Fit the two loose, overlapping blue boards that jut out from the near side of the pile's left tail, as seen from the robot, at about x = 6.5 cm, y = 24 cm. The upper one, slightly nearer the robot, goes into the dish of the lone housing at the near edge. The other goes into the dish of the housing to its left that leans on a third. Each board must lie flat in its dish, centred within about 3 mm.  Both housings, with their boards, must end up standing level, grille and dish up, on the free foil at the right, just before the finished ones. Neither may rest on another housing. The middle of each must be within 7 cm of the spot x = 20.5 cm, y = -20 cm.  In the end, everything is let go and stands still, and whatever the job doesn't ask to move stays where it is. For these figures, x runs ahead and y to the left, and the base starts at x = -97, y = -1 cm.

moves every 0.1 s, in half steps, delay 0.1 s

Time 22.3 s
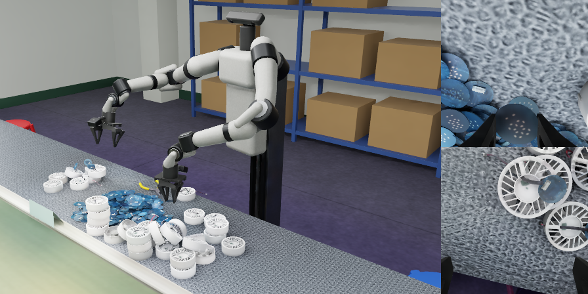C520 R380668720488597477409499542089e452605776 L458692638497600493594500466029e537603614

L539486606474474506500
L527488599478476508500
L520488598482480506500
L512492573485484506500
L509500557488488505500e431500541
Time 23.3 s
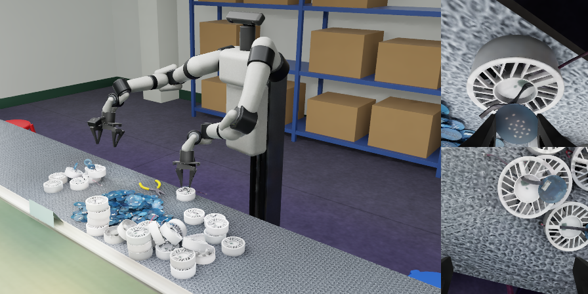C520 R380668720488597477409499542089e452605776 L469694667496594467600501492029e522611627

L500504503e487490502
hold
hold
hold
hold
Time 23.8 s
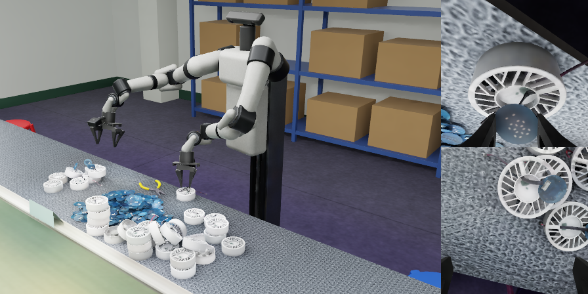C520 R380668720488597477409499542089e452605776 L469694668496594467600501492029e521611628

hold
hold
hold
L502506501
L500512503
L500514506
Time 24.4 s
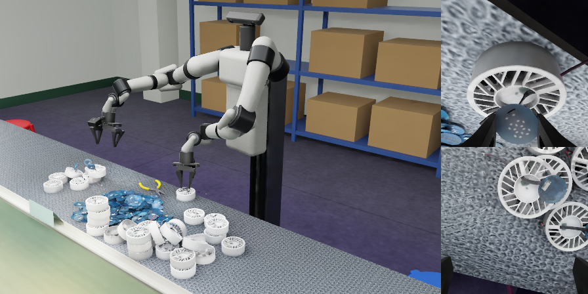C520 R380668720488597477409499542089e452605776 L468695667496594467600501492029e521611628

L501516508
L501512508e486496507
L502510507e485492506
L497502503
hold
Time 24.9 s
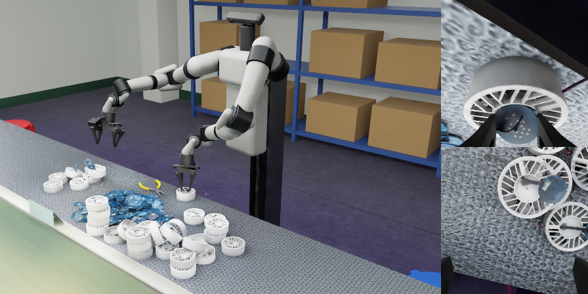C520 R380668720488597477409499542089e452605776 L468698669496594467600501492029e519611630

hold
hold
L502500501
L500500503
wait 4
L500500500500500500514
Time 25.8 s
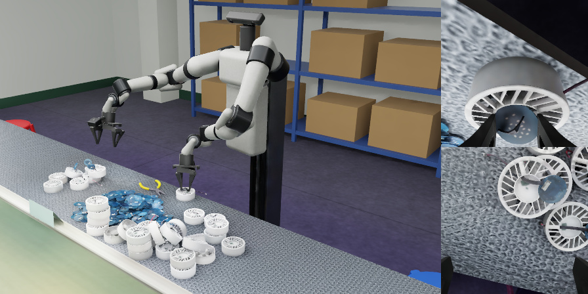C520 R380668720488597477409499542089e452605776 L468698669496594467600501492029e519611630

L500500500500500500510
L500500500500500500506
hold
hold
hold
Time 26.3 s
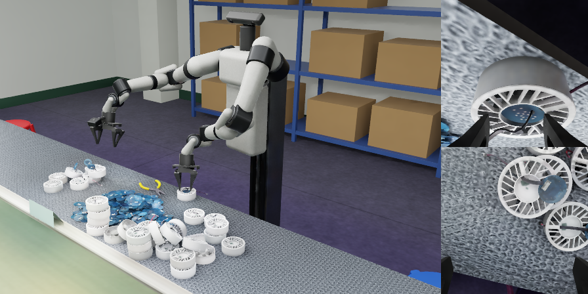C520 R380668720488597477409499542089e452605776 L468698669496594467600501492039e519610629

L500488500
L500476500
L494452482503504500500
L489438467507506498500
L475460411517514496500
L462484371522520495500e577436424
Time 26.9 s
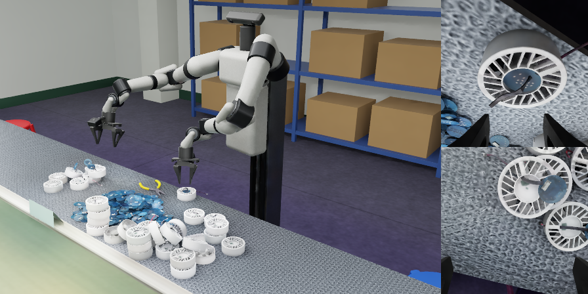C520 R380668720488597477409499542089e452605776 L467689667496596473599500486039e521604625

L472504351522520492500e573438436
L474504357522520492500
L472504385522518495500
L474506397519516496500
L483520428514512496500
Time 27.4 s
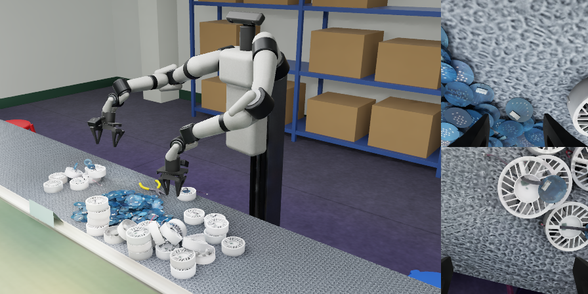C520 R380668720488597477409499542089e452605776 L458689635499600496594499465039e533594613

L484530447508506499500
L494546479
L492550504
L491536508
L490520502
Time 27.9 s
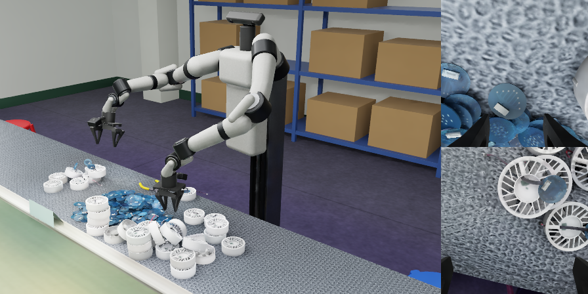C520 R380668720488597477409499542089e452605776 L458698627501600499593499463039e531597614

L490506499
L488498498
L490498499
L491498498
L491496498
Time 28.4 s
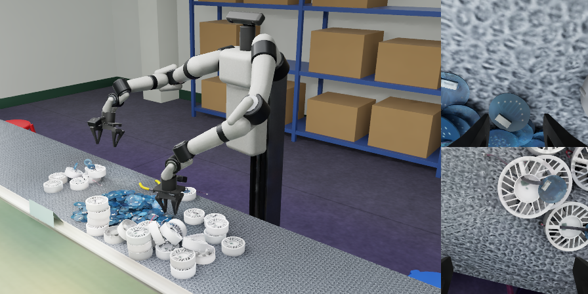C520 R380668720488597477409499542089e452605776 L457700628501600499593499463039e530599615

L496498499
hold
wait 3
L499506502
L496512502
L497514503
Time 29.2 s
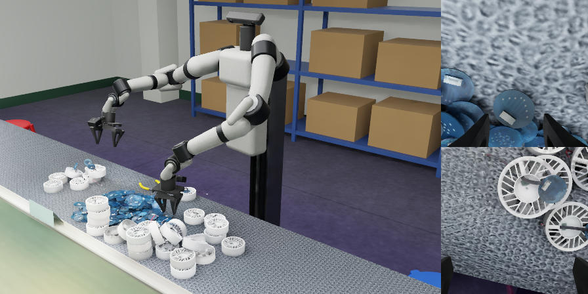C520 R380668720488597477409499542089e452605776 L456701627500600499593500463039e530599615

L499514502
L500514500
L500510500
L500508500
L498508499
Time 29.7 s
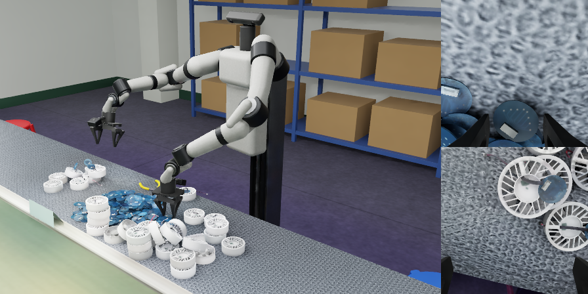C520 R380668720488597477409499542089e452605776 L456704628500600499593500463039e529601616

L501508498
L500504500
hold
hold
hold
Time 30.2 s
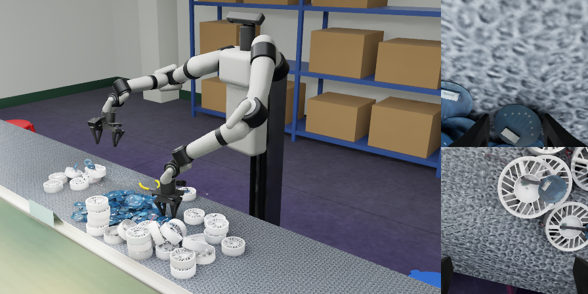C520 R380668720488597477409499542089e452605776 L456705628500600499593500463039e529602617

hold
hold
hold
L500500500500500500486
L500500500500500500486
L500500500500500500493
hold
hold
hold
L500500500500500500507
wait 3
L502500504
L504498508
L508496512
